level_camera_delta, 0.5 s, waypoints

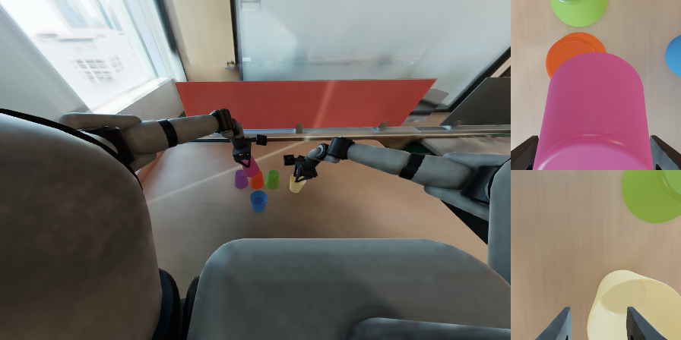R 187 498 427, -32 95 3, 0 -3 100, 31. L -35 436 475, 29 96 0, 0 0 -100, 61. Base. Camera 628, 0 72 69, 100 0 0

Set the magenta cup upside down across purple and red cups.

R517510500501501469501 L503503519501501530495
